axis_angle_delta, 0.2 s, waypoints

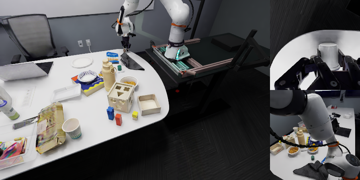R 282 -479 25, 0 0 -100, -42 91 0, 37. Camera 710 888 732, -27 -68 -68, -93 36 0

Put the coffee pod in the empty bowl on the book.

position: 0.3 0.3 2.7; rotation: -0.13 -0.80 -0.58 0.6; gripper: 0.0
